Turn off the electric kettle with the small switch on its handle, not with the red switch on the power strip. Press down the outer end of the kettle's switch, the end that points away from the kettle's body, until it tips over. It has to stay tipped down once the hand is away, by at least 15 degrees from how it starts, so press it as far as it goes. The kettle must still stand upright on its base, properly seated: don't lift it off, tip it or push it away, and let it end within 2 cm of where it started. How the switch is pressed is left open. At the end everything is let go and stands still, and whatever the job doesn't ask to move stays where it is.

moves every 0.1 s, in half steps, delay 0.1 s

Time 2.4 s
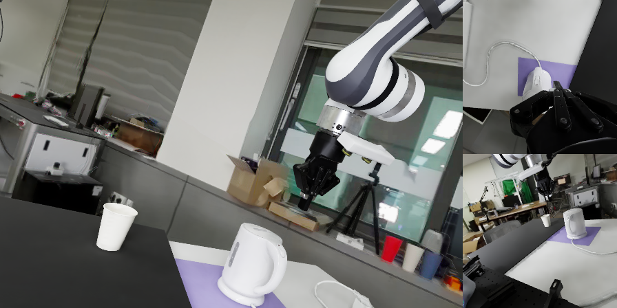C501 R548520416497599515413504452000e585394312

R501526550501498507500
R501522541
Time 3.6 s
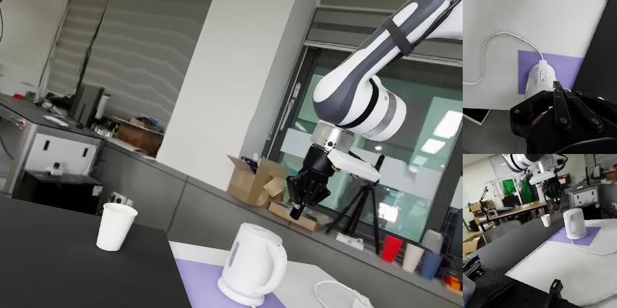C501 R548526424493599515412501452000e583398321

R502500510
R500502509
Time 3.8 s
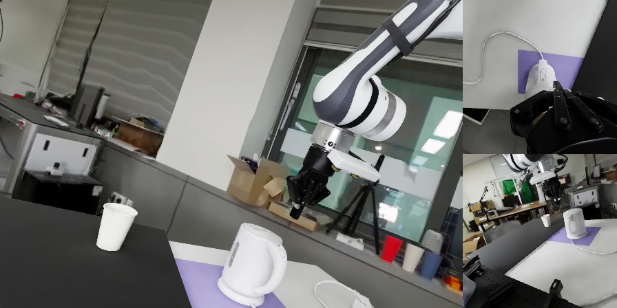C501 R548526425493599515412501452000e583398322

R500502504
hold
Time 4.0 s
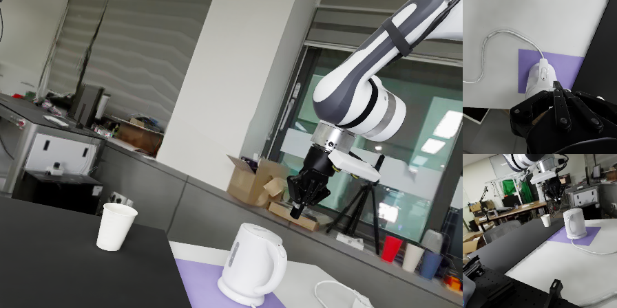C501 R548526426493599515413501451000e583399322

hold
hold
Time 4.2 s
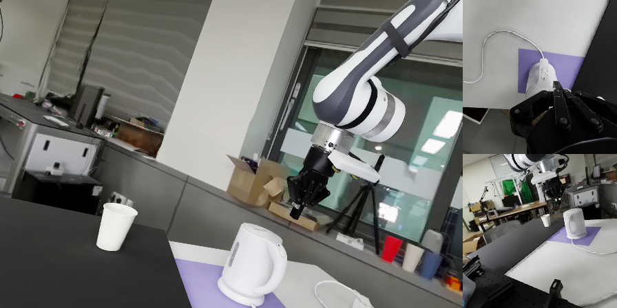C501 R548526426492599515413501451000e583399322

hold
hold
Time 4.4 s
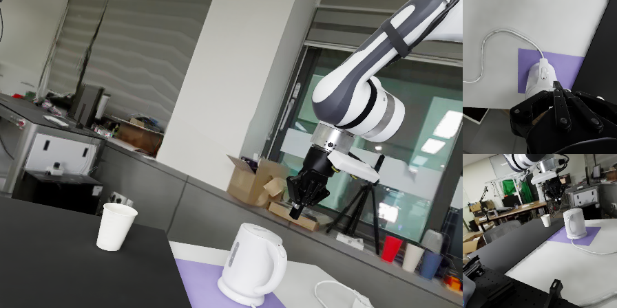C501 R548526426492599515413501451000e583399322

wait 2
R509528496
R519556494
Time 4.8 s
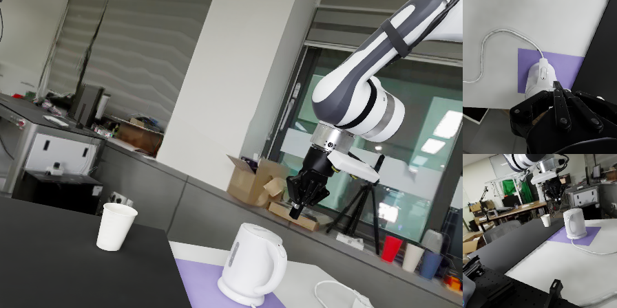C501 R548526426492599515413501451000e583399323

R524578492
R522572493
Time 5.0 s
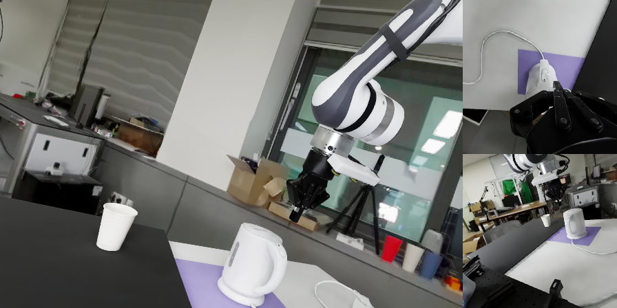C501 R549530426492599515413500451000e583400324

R513566500
R506554505
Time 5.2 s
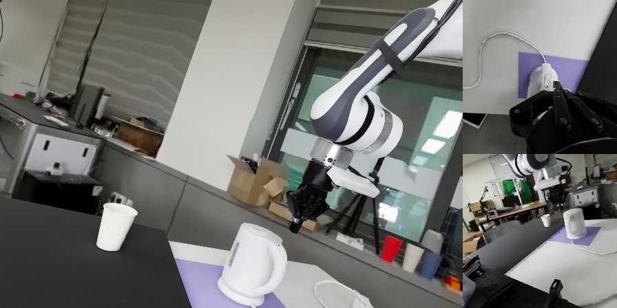C501 R551537426493599514413500451000e582402328

R502544510
R500538513
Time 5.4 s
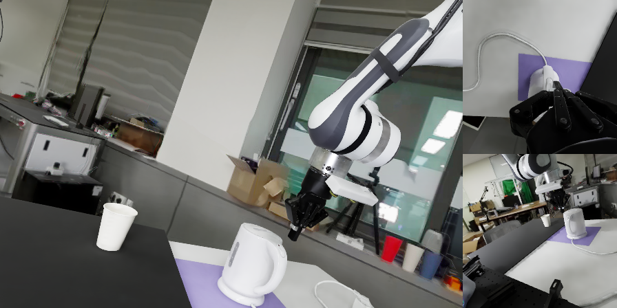C501 R552541426493599514413500451000e582404330

R498532517
R498526517
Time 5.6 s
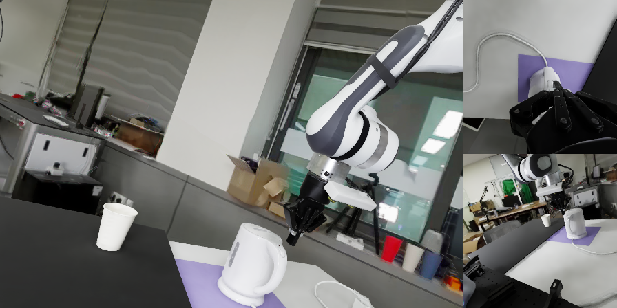C501 R552543427493599514413500451000e582405332

R499522515
R499520515
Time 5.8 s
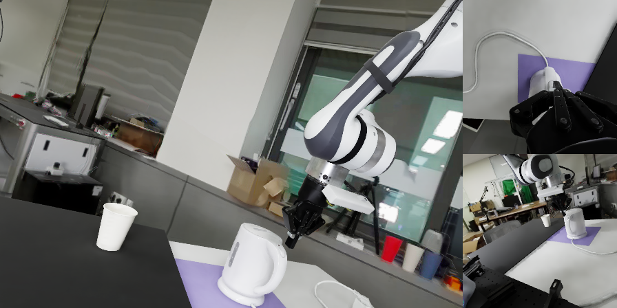C501 R552545427493599514413500451000e582406333

R500520513
R498520512
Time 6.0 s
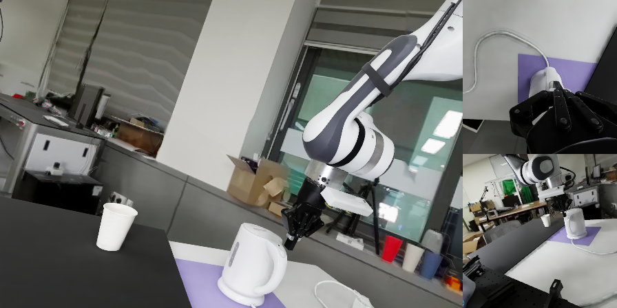C501 R552546428493599514413500451000e581407334

R497516510
R498512508
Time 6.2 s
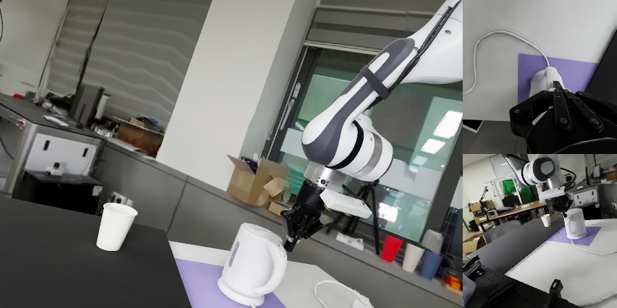C501 R552547429493599514413500451000e581408335

R497506505
R497504505
